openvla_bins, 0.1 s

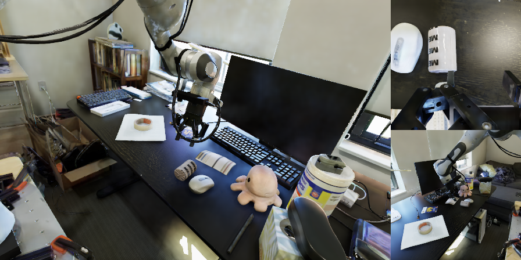R -43 46 763, -33 94 4, -82 -31 47, 65. Camera 491, 13 -88 -45

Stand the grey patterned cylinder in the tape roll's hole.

134 131 123 124 126 130 188
